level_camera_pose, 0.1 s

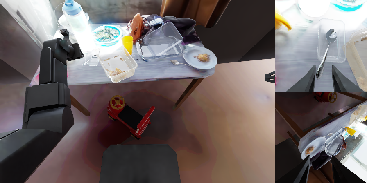R 549 368 282, -65 66 38, -74 -67 -9, 38. L -323 445 492, 8 81 58, 98 -17 10, 27. Base. Camera 558, 0 86 50, 100 -1 0
R637592320435566538426433491038 L419611373508581558598483510027 B500500500

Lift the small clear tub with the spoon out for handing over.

B510501499
